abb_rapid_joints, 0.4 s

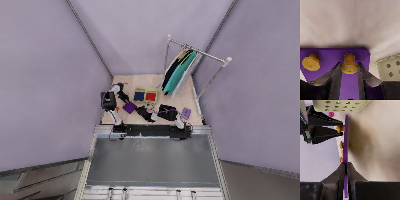R joints 73 123 53 49 35 97, 216 175 54, 77 57 -30, -19 -24 -95, 6. L joints 4 112 76 -59 5 -44, 310 288 32, -8 -9 -99, 74 -67 0, 24. Camera -164 -15 962, 47 3 -88, 1 -100 -3
T_ROB_R: MoveAbsJ [73.0,123.2,52.8,49.5,35.1,96.9], vmax, fine, tool0;
T_ROB_R: g_MoveTo 5.5;
T_ROB_L: MoveAbsJ [3.8,111.8,76.1,-59.0,4.9,-43.8], vmax, fine, tool0;
T_ROB_L: g_MoveTo 24.3;

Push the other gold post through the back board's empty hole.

T_ROB_R: MoveAbsJ [73.1,123.1,52.8,49.4,34.1,97.0], vmax, fine, tool0;
T_ROB_R: g_MoveTo 0.0;
T_ROB_L: MoveAbsJ [7.4,119.8,82.8,-66.3,12.1,-38.5], vmax, fine, tool0;
T_ROB_L: g_MoveTo 8.9;
